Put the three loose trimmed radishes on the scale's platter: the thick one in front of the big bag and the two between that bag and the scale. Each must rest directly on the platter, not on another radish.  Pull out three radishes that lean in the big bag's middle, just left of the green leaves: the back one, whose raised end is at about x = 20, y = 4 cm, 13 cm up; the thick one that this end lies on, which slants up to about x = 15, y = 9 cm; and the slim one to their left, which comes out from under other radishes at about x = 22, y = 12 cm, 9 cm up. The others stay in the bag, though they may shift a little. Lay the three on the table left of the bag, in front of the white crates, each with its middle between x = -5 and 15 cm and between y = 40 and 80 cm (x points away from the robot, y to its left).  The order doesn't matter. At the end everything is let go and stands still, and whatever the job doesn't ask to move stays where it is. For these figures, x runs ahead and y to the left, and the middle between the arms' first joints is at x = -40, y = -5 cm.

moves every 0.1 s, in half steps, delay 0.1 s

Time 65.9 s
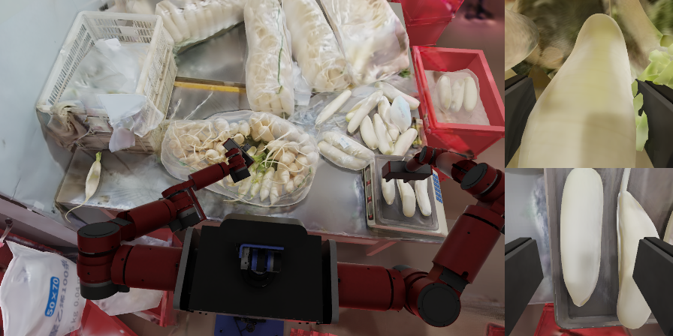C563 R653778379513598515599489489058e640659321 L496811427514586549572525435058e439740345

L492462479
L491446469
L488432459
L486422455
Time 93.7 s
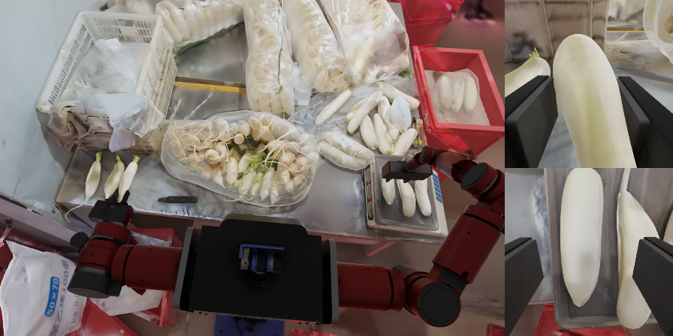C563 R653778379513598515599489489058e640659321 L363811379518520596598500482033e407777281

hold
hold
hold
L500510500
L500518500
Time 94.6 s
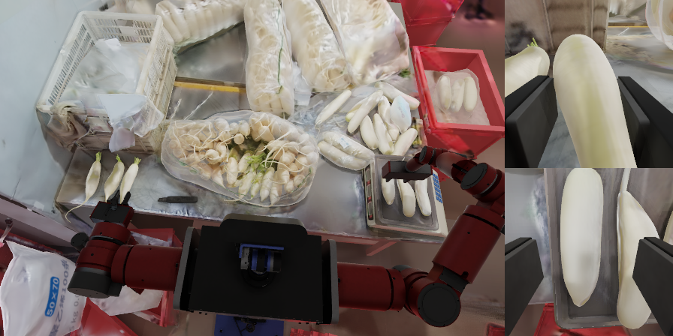C563 R653778379513598515599489489058e640659321 L363816379518521596598500482033e406777282

L500512500
L500512500
L500510500
L500508500
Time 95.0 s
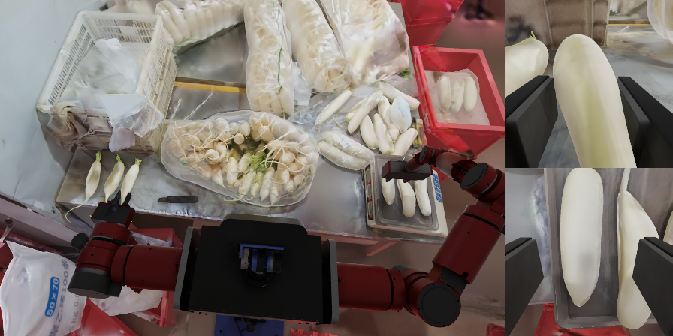C563 R653778379513598515599489489058e640659321 L363818379518521596598500482033e405777282

L500508500502500500490
L500506502
L500506502
L500506500
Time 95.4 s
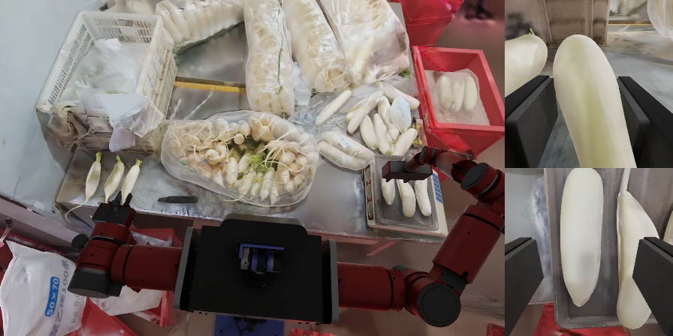C563 R653778379513598515599489489058e640659321 L363820380518521596598500482033e404777283

L500506500
L500504500
L500504500
L500504500
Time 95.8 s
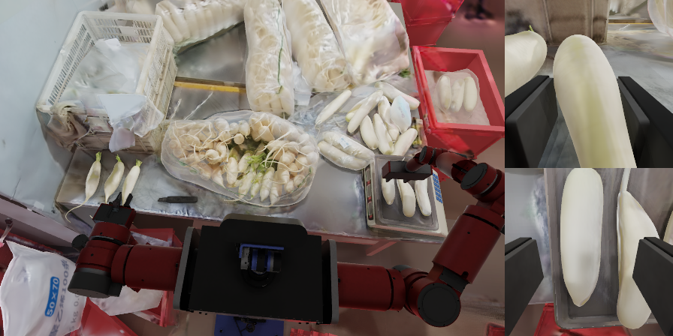C563 R653778379513598515599489489058e640659321 L363821379518521596598500482033e403777283

L498504502
L498504502
L500504500
L500504500
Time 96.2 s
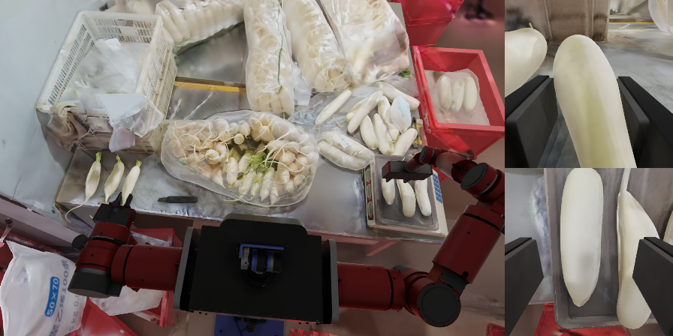C563 R653778379513598515599489489058e640659321 L363822380518521596598500482033e403777284

L500504500
L500504500
L500504500
hold
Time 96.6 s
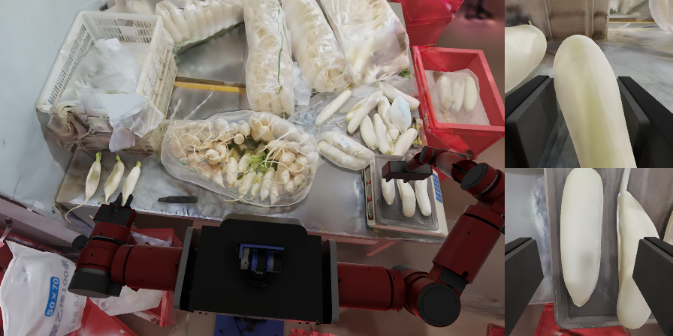C563 R653778379513598515599489489058e640659321 L363823379517521596598500482033e402777284

hold
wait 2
L500500502500500500518
L500500500500500500518
L500500500500500500513
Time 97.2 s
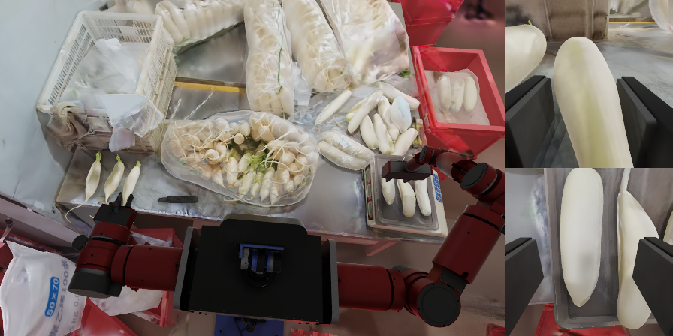C563 R653778379513598515599489489058e640659321 L363823380518521596598500482044e402777284

hold
hold
hold
L500464500
L500428500
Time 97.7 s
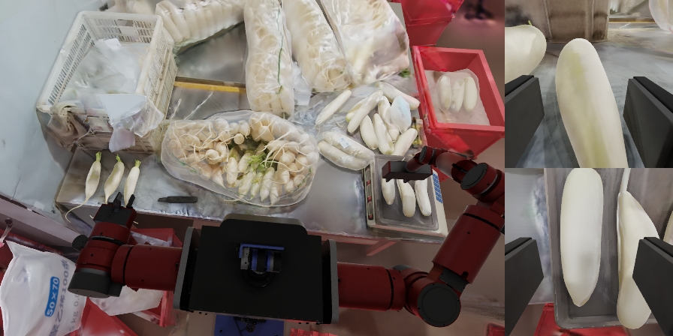C563 R653778379513598515599489489058e640659321 L362822380518520596598500482051e403777283

L502406498
L502394498
L502438498
L502486500
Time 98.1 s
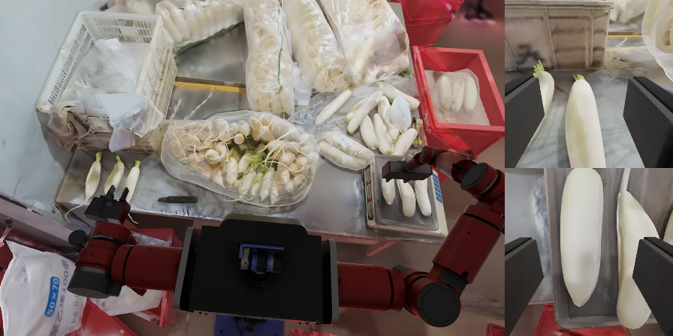C563 R653778379513598515599489489058e640659321 L362803380518520596598500482051e408777280

hold
hold
hold
hold
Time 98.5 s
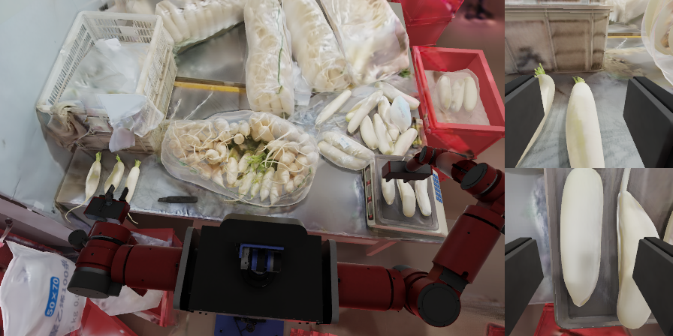C563 R653778379513598515599489489058e640659321 L363802380518521596598500482051e408777280

hold
hold
hold
hold
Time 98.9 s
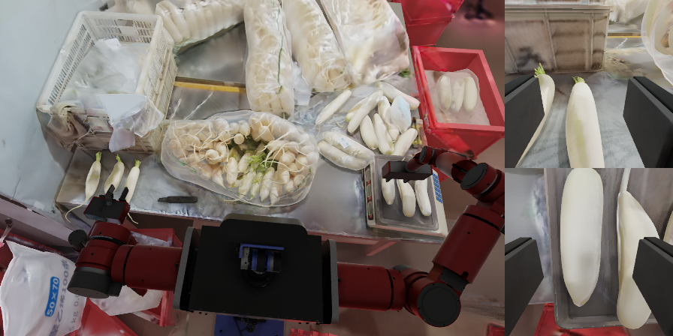C563 R653778379513598515599489489058e640659321 L363802380518521596598500482051e408777280

hold
hold
hold
hold
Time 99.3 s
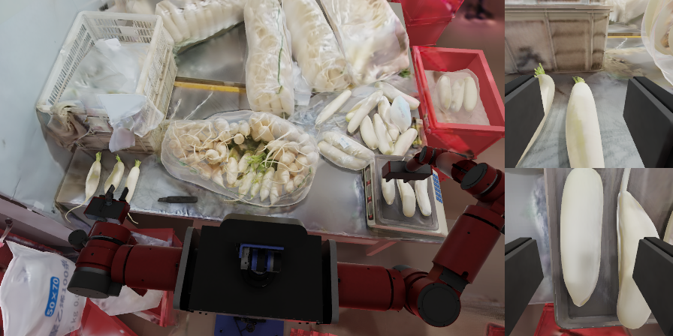C563 R653778379513598515599489489058e640659321 L363802380518521596598500482051e408777280

done
